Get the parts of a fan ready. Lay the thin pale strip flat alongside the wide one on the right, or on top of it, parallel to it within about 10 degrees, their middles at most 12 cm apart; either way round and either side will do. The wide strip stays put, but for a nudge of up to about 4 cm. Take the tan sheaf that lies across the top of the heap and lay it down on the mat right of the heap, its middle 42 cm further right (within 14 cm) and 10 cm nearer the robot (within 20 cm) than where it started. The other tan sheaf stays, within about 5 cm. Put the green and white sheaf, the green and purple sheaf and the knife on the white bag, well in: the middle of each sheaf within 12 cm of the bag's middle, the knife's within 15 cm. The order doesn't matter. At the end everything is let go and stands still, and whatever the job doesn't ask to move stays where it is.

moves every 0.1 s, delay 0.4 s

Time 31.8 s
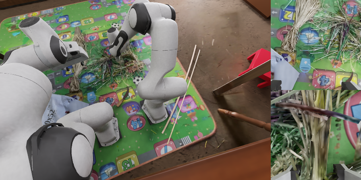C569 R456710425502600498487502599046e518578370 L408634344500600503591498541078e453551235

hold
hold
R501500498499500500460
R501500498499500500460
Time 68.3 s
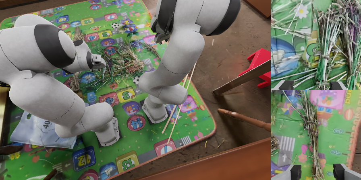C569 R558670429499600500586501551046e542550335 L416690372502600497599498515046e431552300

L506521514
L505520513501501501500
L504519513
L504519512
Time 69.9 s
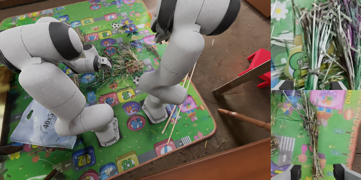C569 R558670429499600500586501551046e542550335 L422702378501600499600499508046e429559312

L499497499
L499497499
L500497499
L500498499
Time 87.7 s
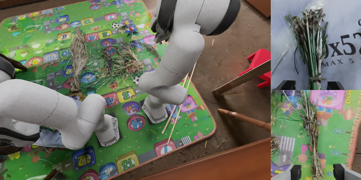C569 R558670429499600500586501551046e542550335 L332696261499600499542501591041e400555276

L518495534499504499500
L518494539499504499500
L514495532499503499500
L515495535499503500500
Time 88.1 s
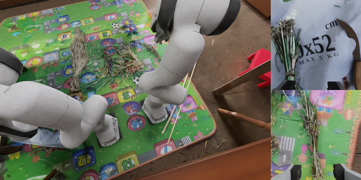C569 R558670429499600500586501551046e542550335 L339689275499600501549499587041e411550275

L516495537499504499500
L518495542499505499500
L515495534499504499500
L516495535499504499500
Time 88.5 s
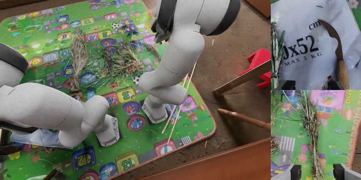C569 R558670429499600500586501551046e542550335 L343688285499600501554499584041e415549275

L517495536498504499500
L519495541498504499500
L516496534499503499500
L518496535499504499500
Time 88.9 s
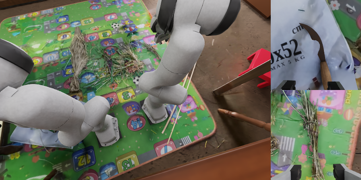C569 R558670429499600500586501551046e542550335 L348687296499600501559499581041e418548276

L520496535499504499500
L523496539498505499500
L519496531498503499500
L520497532498504499500
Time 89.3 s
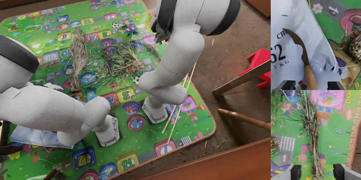C569 R558670429499600500586501551046e542550335 L352686307499600501564499577041e420547277

L522497533498504499500
L525497537498505499500
L521498530498504499500
L523498531498504499500
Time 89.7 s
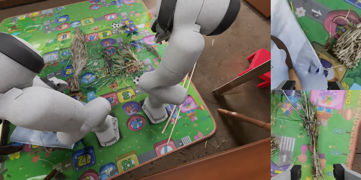C569 R558670429499600500586501551046e542550335 L358685317499600502568499573041e422547278

L524498531498504500500
L528498536498505500500
L522498529498504500500
L525499529498504499505
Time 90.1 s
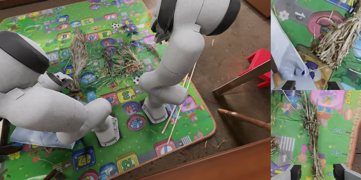C569 R558670429499600500586501551046e542550335 L364684327500600502573499568041e424547280

L526500530498505500505
L530500534498505500500
L524500528498504500500
L526501529498504500500
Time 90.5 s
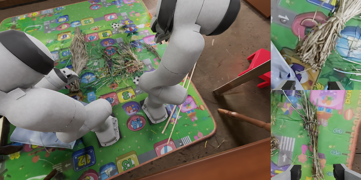C569 R558670429499600500586501551046e542550335 L372684336500600502577499564042e426547282

L527501529498505500500
L532502532497505500500
L525502527497504500500
L528504527497504500506
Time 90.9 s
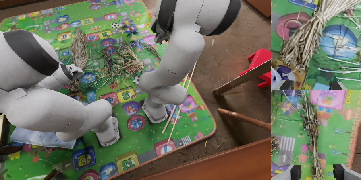C569 R558670429499600500586501551046e542550335 L381684343500600502581499558045e428547283

L530505527497505500506
L535507529497505500500
L528507525497504500500
L530508525497504500500
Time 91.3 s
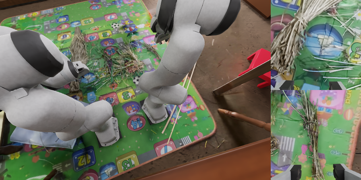C569 R558670429499600500586501551046e542550335 L390684350500600502585499553046e430547285

L531509526497504500500
L537510528497505500500
L530510524497504500500
L531510525497504500506
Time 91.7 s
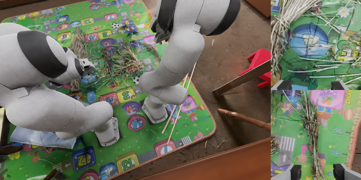C569 R558670429499600500586501551046e542550335 L400684356500600502588499547050e432547286

L533510526498504500506
L537510529498505500500
L530510525498504501500
L532511526498504501500
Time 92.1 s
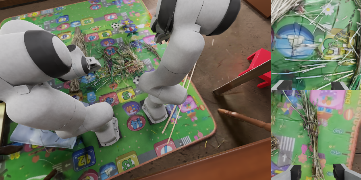C569 R558670429499600500586501551046e542550335 L410684362500600502591499541051e433547289

L534512527497505501500
L539513529498505500500
L532512525498504500500
L530519524497504500505
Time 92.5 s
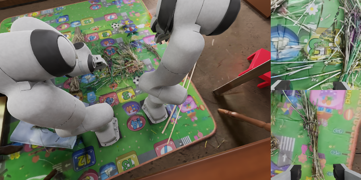C569 R558670429499600500586501551046e542550335 L420685367500600502593499536055e435548292

L526525522497503501505
L524528521498503501500
L523529521498503501500
L518525519
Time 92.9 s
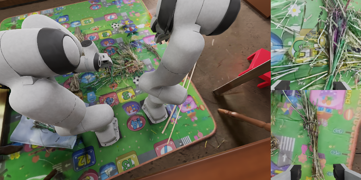C569 R558670429499600500586501551046e542550335 L430687373501600502596499529056e436550296

L513524516
L509523514499500501500
L506522512
L505521511
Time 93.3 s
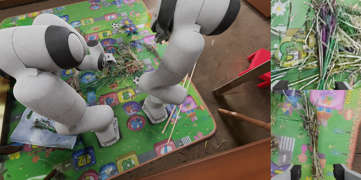C569 R558670429499600500586501551046e542550335 L436691376501600501597499524059e436552302

L504520510
L504519510500499501500
L503519510
L503517510
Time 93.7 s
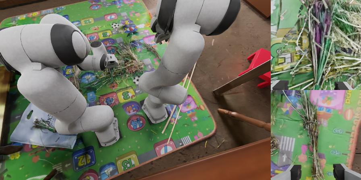C569 R558670429499600500586501551046e542550335 L439695378501600500597499523059e436555307

L502515509
L501512508
L501510508
L501509508
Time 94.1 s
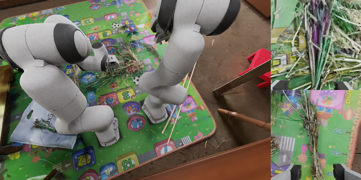C569 R558670429499600500586501551046e542550335 L440698378501600500598499522059e436556310

L501509507
L501509506
L501507504
L500504503
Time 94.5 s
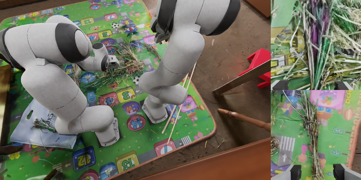C569 R558670429499600500586501551046e542550335 L440699379501600500598499522059e436557311

hold
hold
L499498499
L500498498
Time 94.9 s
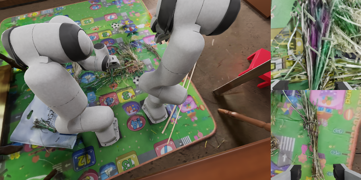C569 R558670429499600500586501551046e542550335 L441701380500600500597500523059e436559313

L500498498
L500498498
L500498498
L500498498
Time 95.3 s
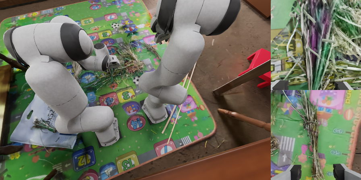C569 R558670429499600500586501551046e542550335 L441702381500600500597500523059e436559314

L500498498
L500498498
L500498498
L500498498
L500498498
L500498498
L500499498
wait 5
L501503500
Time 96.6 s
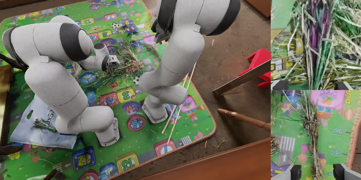C569 R558670429499600500586501551046e542550335 L441701380500600500597500523059e436559314

L501506501
L501507501
L502509501
L503512502
L503513502
L503515503
L504516503
L503515504
L503516505
L501516505
L500515506
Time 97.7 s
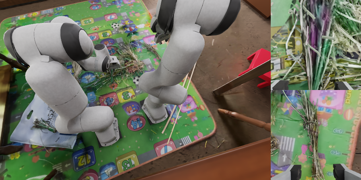C569 R558670429499600500586501551046e542550335 L441703380500600500597500523059e436560315

L500516506
L500517507
L500515508
L500516508
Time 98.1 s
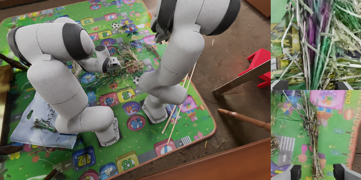C569 R558670429499600500586501551046e542550335 L442705379501600500597500522059e436561316

L500516509
L500516509
L500516509
L500514509
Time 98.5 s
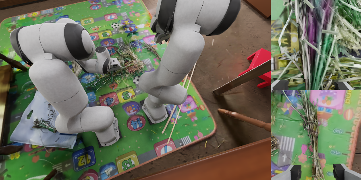C569 R558670429499600500586501551046e542550335 L442707378501600500597499523059e436562318

L500512509
L500511509
L500509508
L500509507
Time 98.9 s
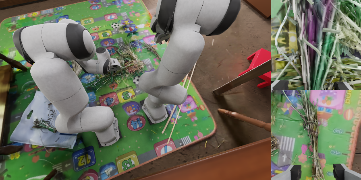C569 R558670429499600500586501551046e542550335 L442709378501600500597499523059e436563319

L500507505
L500504503
hold
hold
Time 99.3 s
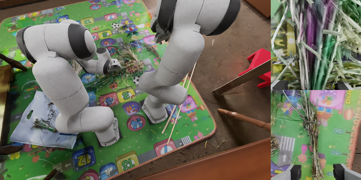C569 R558670429499600500586501551046e542550335 L442711380500600500597500523059e437565321

L500498499
L500498499
L500498499
L500498499
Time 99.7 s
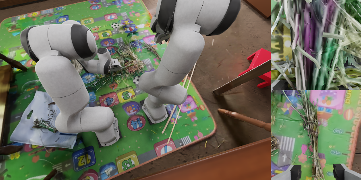C569 R558670429499600500586501551046e542550335 L442713381500600500597500523059e437566323

L500498499
L500498499
L500498499
L500498499
L500498499
L500498499
L500498499
L500498499
L500498499
L500498498
L500499498
L500500497
L500500497
L500500498499501500460
L500500499500501500460
L500500499500500500460
L500500500500500500472
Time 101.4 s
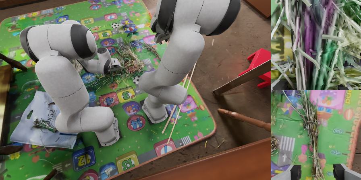C569 R558670429499600500586501551046e542550335 L442712381500600500597500523059e437566322

L500500500500500500472
L500500500500500500472
hold
hold
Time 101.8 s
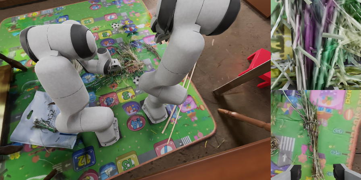C569 R558670429499600500586501551046e542550335 L442712381500600500597500523029e437566322

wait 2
L500483500
L499467499
L496445497
L492429494
L480435486499496499490
L469447478499494499490
L462461472499492499490
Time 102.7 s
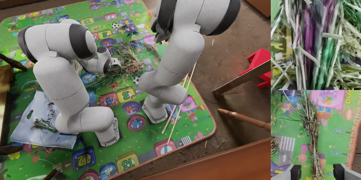C569 R558670429499600500586501551046e542550335 L442708381500600500597500523029e437563319

L472478477499494499490
L472488477499493499490
L469494477499492498490
L463496475499491498490
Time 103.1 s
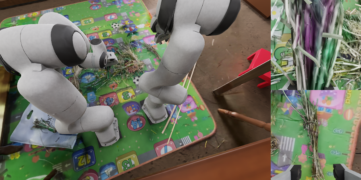C569 R558670429499600500586501551046e542550335 L437691380499600501596501527029e437554305

L468497481499493498490
L466496481500493499490
L465495480500492499490
L461495478500491499490
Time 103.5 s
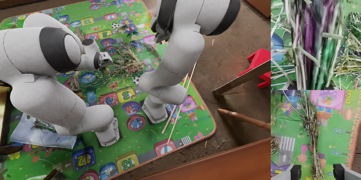C569 R558670429499600500586501551046e542550335 L428687373499600500593501536029e436550297

L468495482500493499490
L467495480501492499490
L467496477501492498490
L463496474501490498490
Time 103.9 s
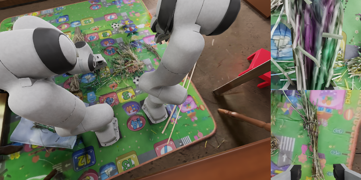C569 R558670429499600500586501551046e542550335 L417686367499600499590501544029e434549294

L470496479501493499490
L470496476501493499490
L470496474501492499490
L467497469501491499490
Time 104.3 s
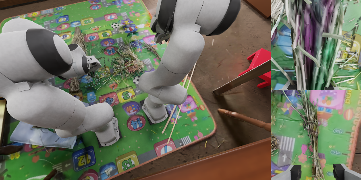C569 R558670429499600500586501551046e542550335 L407685361499600499585501552029e432548290

L473497475501493499490
L473497472502493499490
L473498470502493500490
L471498465502492500490
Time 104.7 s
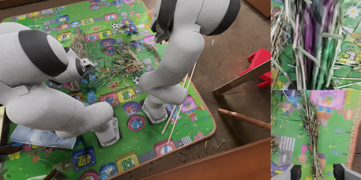C569 R558670429499600500586501551046e542550335 L398685354499600499580501560029e431547287

L476498472502494500490
L476498469502494500490
L476498467502494500490
L474499462502493501490
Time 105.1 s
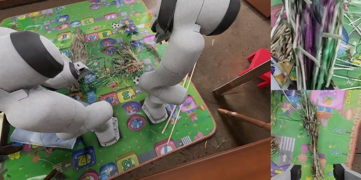C569 R558670429499600500586501551046e542550335 L390685345500600498574501567029e430546283

L479499469501495501490
L480499466501495501490
L480499464501495501490
L477500459502494501490
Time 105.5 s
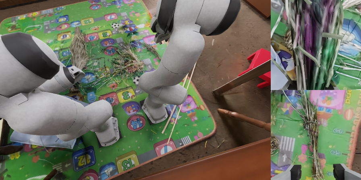C569 R558670429499600500586501551046e542550335 L384685336501600499568500573029e429546280

L481499466502495501490
L482499464502495501490
L483500462501495501490
L481500457501495502490
